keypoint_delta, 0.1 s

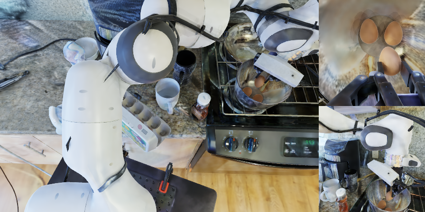R 387 694 470, -3 100 6, -80 -6 59, 32. Camera 798, 0 89 45, 100 0 0

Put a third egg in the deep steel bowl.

R502537502493499494517504476
